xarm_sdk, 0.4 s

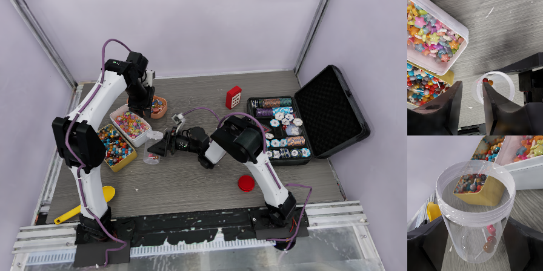R 294 134 80, 30 95 2, 69 -20 -70, 64. L 387 154 169, 25 -10 -96, -22 -98 4, 27. Camera -194 -40 894, 54 -2 -84, -7 -100 -2
right.set_servo_cartesian([293.7, 134.0, 79.9, -88.2, -45.6, -18.5])
right.set_gripper_position(596)
left.set_servo_cartesian([387.0, 154.4, 168.7, 177.6, -15.4, -11.8])
left.set_gripper_position(253)

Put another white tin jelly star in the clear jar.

right.set_servo_cartesian([293.8, 133.9, 80.0, -88.2, -45.6, -18.5])
right.set_gripper_position(209)
left.set_servo_cartesian([474.7, 233.1, 103.6, 181.5, -33.5, -42.0])
left.set_gripper_position(246)
